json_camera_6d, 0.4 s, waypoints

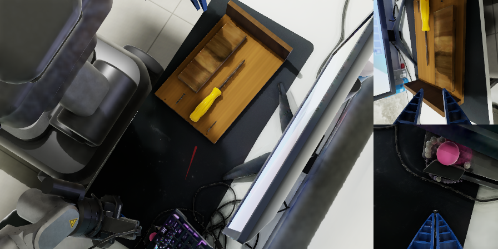R -152 251 1170, 47 26 84, -20 96 -19, 3. L 34 -296 1154, 42 75 52, -50 -29 82, 27. Camera 1209, 0 -19 -98
{"right": {"position": [-0.152, 0.251, 1.170], "rotation": [0.861, 0.082, -0.502, -0.199, 0.962, -0.185], "gripper": 0.003}, "left": {"position": [0.034, -0.296, 1.154], "rotation": [-0.760, 0.600, -0.250, -0.497, -0.288, 0.819], "gripper": 0.027}}

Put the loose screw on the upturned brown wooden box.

{"right": {"position": [-0.147, 0.235, 1.155], "rotation": [0.870, 0.054, -0.490, -0.161, 0.971, -0.178], "gripper": 0.000}, "left": {"position": [0.034, -0.296, 1.154], "rotation": [-0.761, 0.599, -0.250, -0.496, -0.288, 0.819], "gripper": 0.028}}
